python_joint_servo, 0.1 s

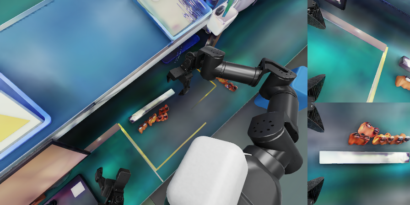R joints -29 -63 40 -105 -4 29 70, 411 -280 84, 2 39 -92, 100 -6 0, 92. L joints 37 71 -1 -155 29 64 12, 294 261 92, 56 -12 -82, -75 -48 -44, 92. Camera 214 40 1007, 22 -19 -96, -65 -76 0
right.servo_j([-0.498, -1.098, 0.691, -1.839, -0.062, 0.500, 1.216])
right.gripper.move(0.092)
left.servo_j([0.652, 1.245, -0.009, -2.707, 0.505, 1.122, 0.204])
left.gripper.move(0.092)

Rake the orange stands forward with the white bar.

right.servo_j([-0.492, -1.134, 0.671, -1.871, -0.086, 0.510, 1.224])
